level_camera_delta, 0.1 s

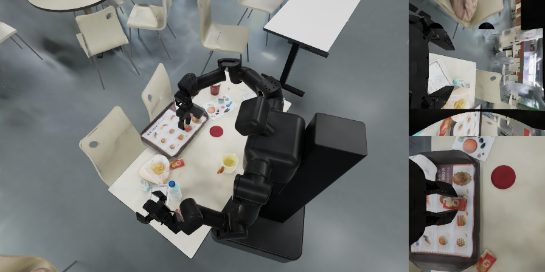R -120 1271 866, -1 100 0, -57 0 -82, 43. L -298 1198 352, -67 59 45, 54 -2 84, 108. Camera 1312, 0 85 53, 100 0 0

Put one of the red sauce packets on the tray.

R502512499500500499490
